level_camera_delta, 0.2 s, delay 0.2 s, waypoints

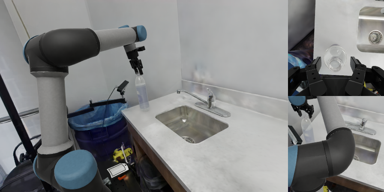R -63 166 974, 15 98 8, 49 0 -87, 60. Camera 452, -5 33 94, 99 16 0

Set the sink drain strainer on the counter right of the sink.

R514436476501500500464
